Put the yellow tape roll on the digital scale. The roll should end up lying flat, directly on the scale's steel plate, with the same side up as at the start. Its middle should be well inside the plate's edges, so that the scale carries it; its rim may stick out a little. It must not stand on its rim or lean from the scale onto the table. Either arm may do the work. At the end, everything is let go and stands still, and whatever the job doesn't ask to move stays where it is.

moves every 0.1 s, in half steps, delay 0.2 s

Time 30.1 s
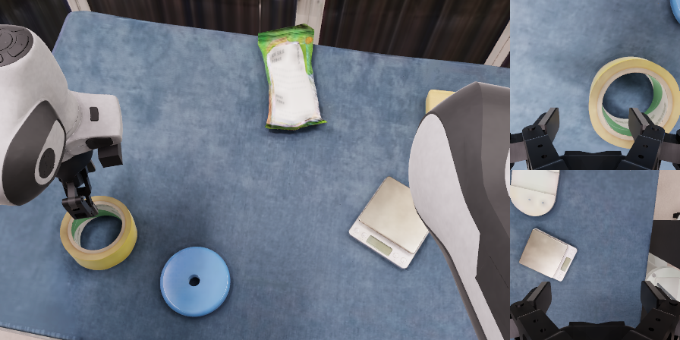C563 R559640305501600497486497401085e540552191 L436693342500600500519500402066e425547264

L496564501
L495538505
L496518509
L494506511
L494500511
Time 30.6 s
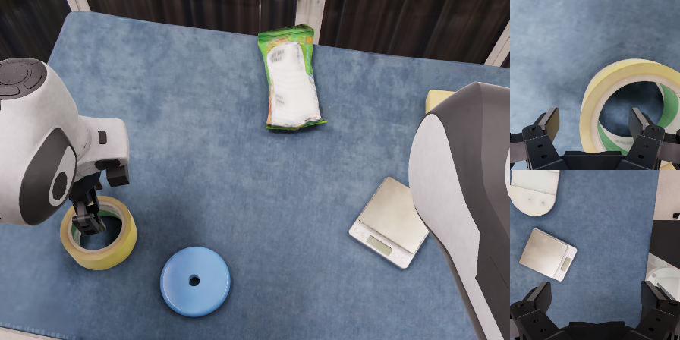C563 R559640305501600497486497401085e540552191 L436704340501600498519498402066e425550275

L494502509
L493502507
L493502505503500504460
L494502503502500502460
L496504503500500502460
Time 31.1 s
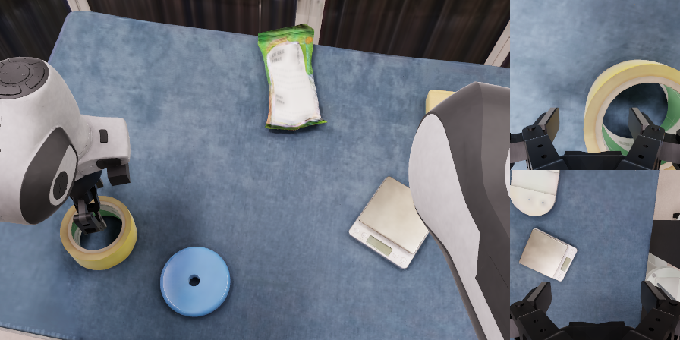C563 R559640305501600497486497401085e540552191 L436704341500600499519499402064e425550275

L500504500500500500460
L502504498500500500465
L504502499500500500478
L504502499500500500482
L504502499500500500482
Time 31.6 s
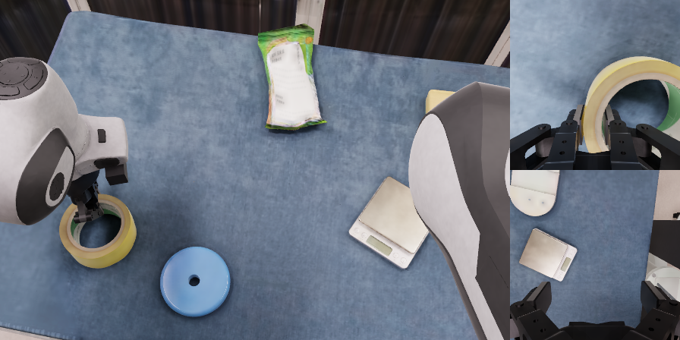C563 R559640305501600497486497401085e540552191 L435704341500600500519500402018e425550276

L504502499500500500482
hold
hold
hold
hold
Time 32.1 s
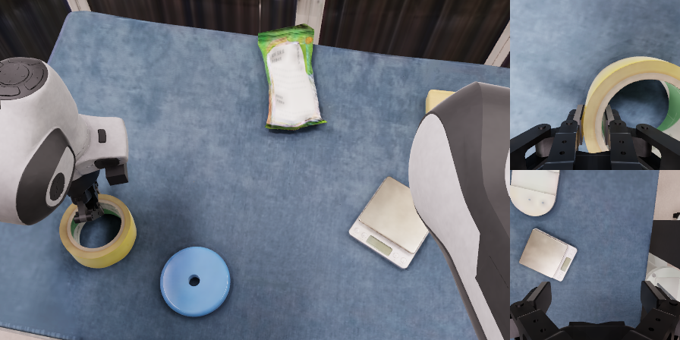C563 R559640305501600497486497401085e540552191 L435704341500600500519500402018e425550275

L502482500
L502462500
L510428498
L516392499
L514396497
L511410496
L508436488
L505460483
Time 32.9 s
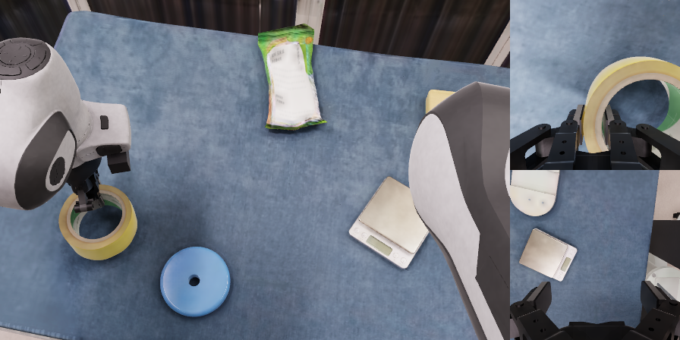C563 R559640305501600497486497401085e540552191 L437697343499600500518500402018e425548270

L502476479
L502480477
L503478481
L500476488
L497478496
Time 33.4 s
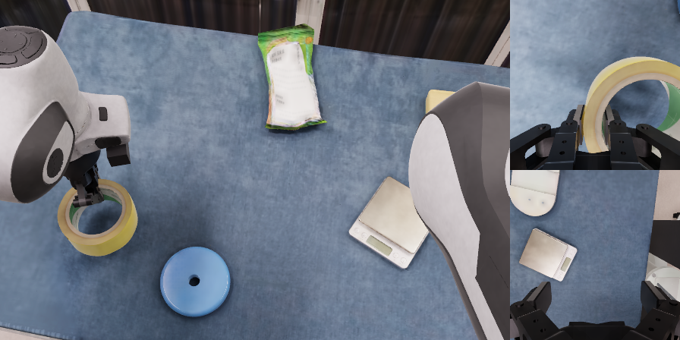C563 R559640305501600497486497401085e540552191 L438694342499600499519499402018e425547265

L494484501
L493492503
L494502503
L496508503
L501508504
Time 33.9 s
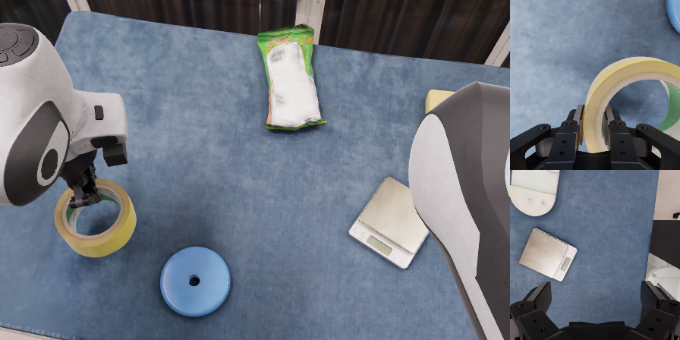C563 R559640305501600497486497401085e540552191 L437690341500600500520501402018e425545260

L503508504
L503508506
L503508506
L501508506
L501508506
L501508506
L501506506
L501502508
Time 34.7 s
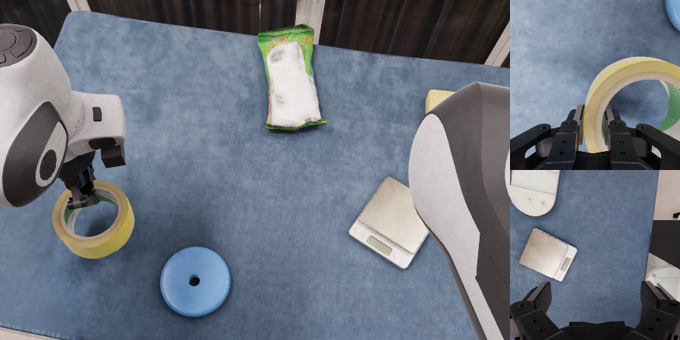C563 R559640305501600497486497401085e540552191 L437690340500600500519500402018e424545260

L502500510
L501498508
L501498504
hold
hold
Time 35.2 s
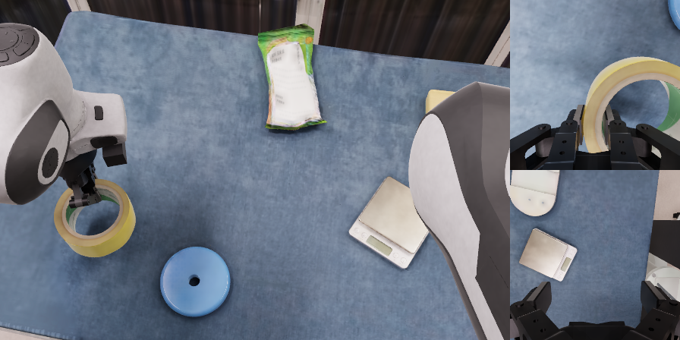C563 R559640305501600497486497401085e540552191 L437691341500600500519500402018e425546262

hold
L528492499
L555484502
L584478504
L602476503
L610476501
L581482499
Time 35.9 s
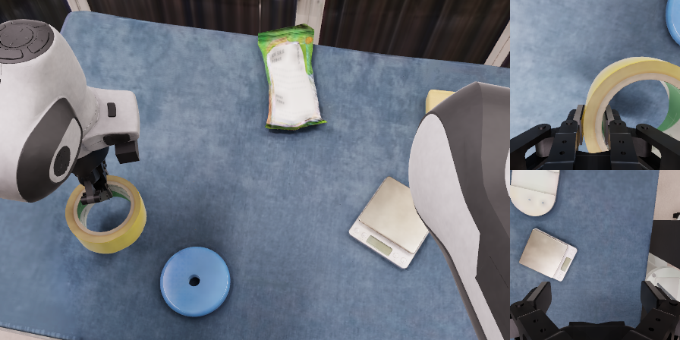C563 R559640305501600497486497401085e540552191 L446689343500600501517501402018e426546261

L577488500
L577496500496496501490
L588498502496496501490
L575500500496496501490
L582502501494496503490
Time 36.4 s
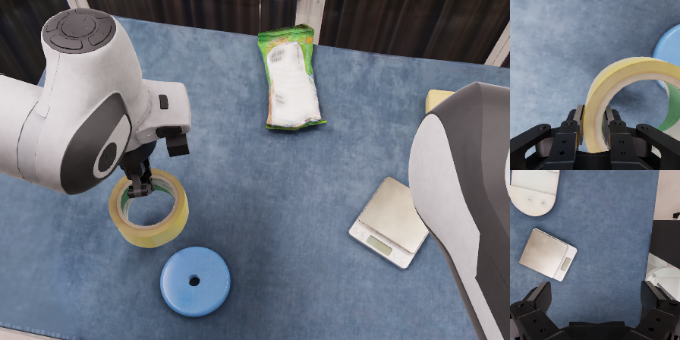C563 R559640305501600497486497401085e540552191 L461686344501600502517502401018e429546262

L586502502494496503490
L592500503496496503490
L576500504497496505490
L576500504497496505490
L576500506497498507490
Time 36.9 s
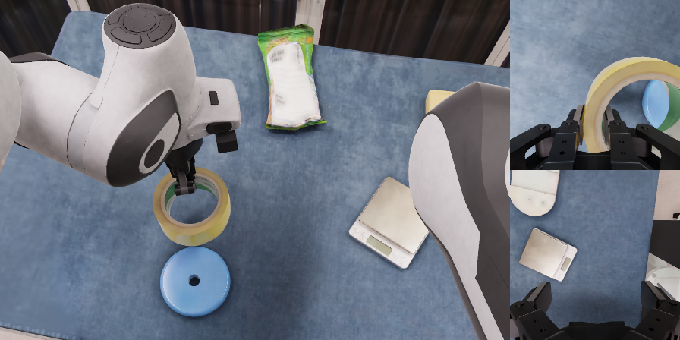C563 R559640305501600497486497401085e540552191 L476686344503600501517500402018e432548266

L585500508499498506490
L569500507500498508490
L574500506499498506490
L577500508500498508490
L585500508501498508490
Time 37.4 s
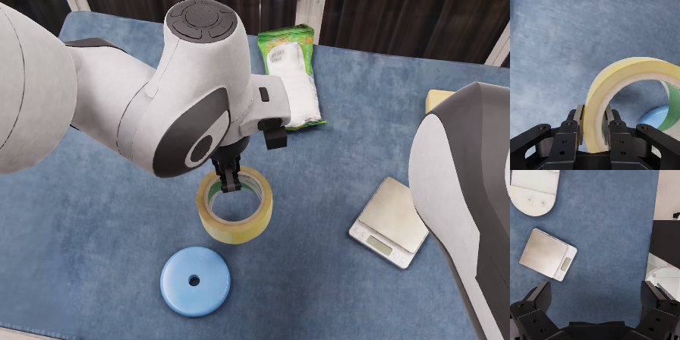C563 R559640305501600497486497401085e540552191 L491686345503600500518499402018e436550271

L569500509501498508490
L575500508501498506490
L577500510499498506490
L585498510501498508490
L569498511501498508490
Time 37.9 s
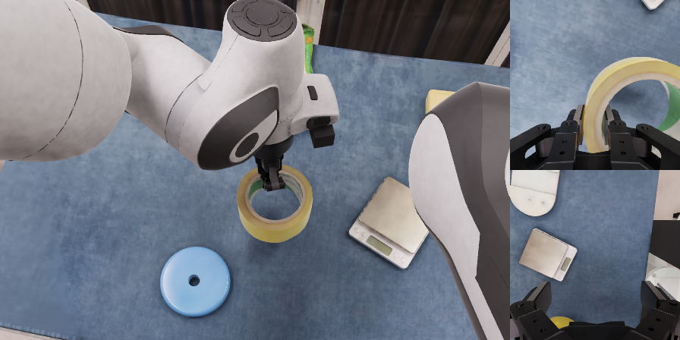C563 R559640305501600497486497401085e540552191 L507687345503600499518499402018e442554277

L575498510501498508490
L578498512501498508490
L586498514501498508490
L572496513503498507490
L576498512503496507490
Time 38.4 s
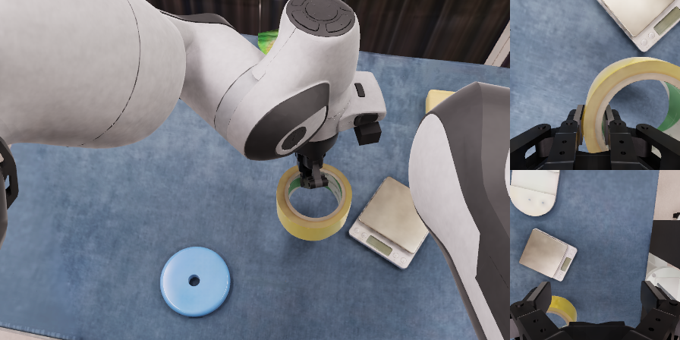C563 R559640305501600497486497401085e540552191 L520687346503600498517498402018e447557282

L578498514503496507490
L586498514503496507490
L570496515503498507490
L572506517503498507490
L572516517505498507490
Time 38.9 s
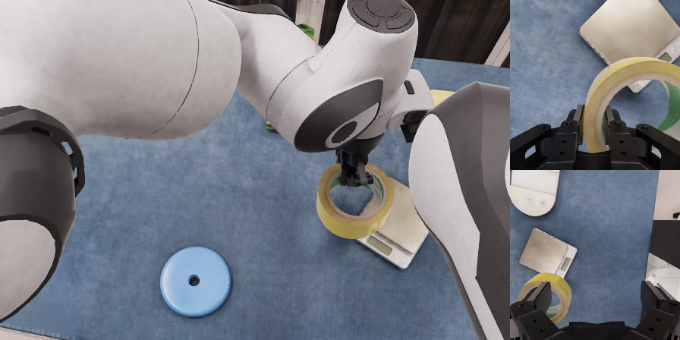C563 R559640305501600497486497401085e540552191 L537687346503600498517497402018e454564286

L573522519506496509490
L562522517506496509490
L550528517506496509490
L534528518506498509490
L522526518508498509490
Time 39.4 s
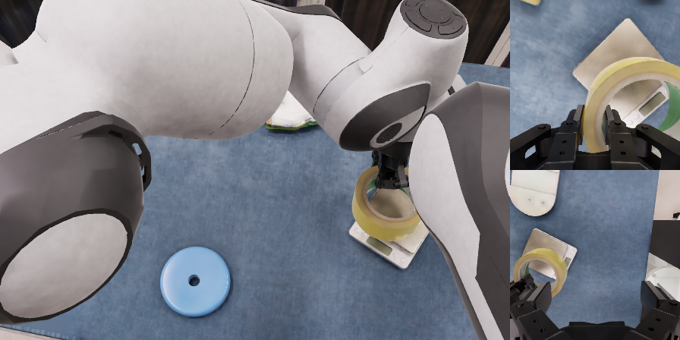C563 R559640305501600497486497401085e540552191 L549691347503600497517496402018e461570290

L514522518508496509490
L509514517507496507490
L509506517507496507490
L507504515509498506490
L505504515509498506490
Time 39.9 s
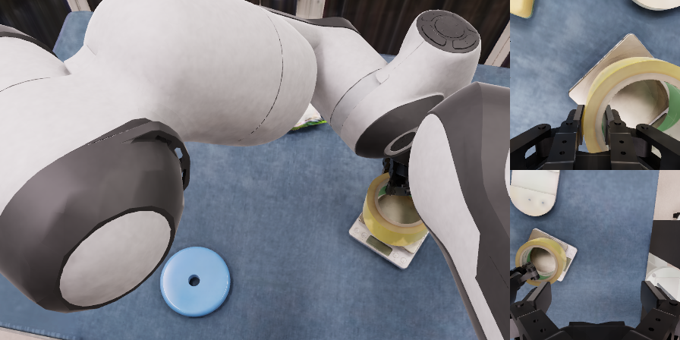C563 R559640305501600497486497401085e540552191 L554698347503600496517495402018e465576293

L503506514509498506490
L503508514509496506490
L503504514509496506490
L503500514509496506490
L503500514509498504490
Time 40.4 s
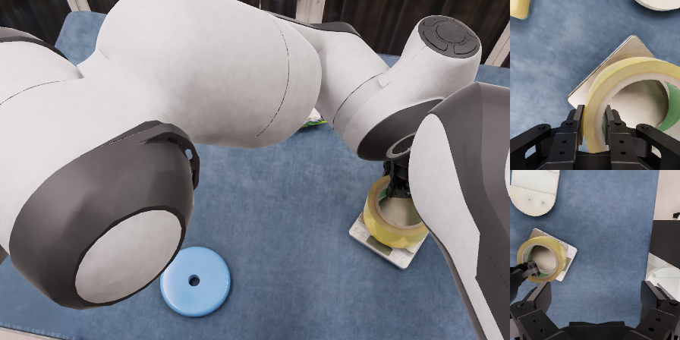C563 R559640305501600497486497401085e540552191 L554700347502600496517495402018e466578294

L503500514509498504490
L503500514509498504490
L503500514509498504490
L503500514507498505490
L502498510505498503490
L500498508
